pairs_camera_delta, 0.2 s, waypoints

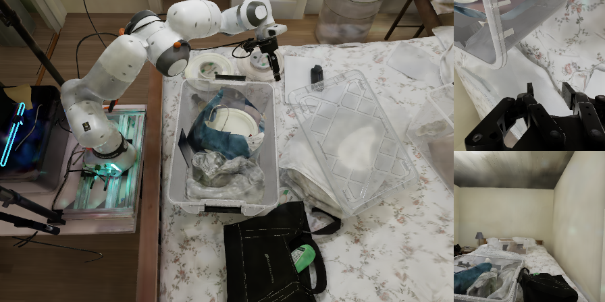R 217 -319 1253, 33 85 40, 2 -43 90, 44. Camera 1196, 0 -45 -89

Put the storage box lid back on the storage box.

position x=+50 y=-7 z=-40 rotation rx=-13.3 ry=-8.4 rz=-13.1 grip=-1
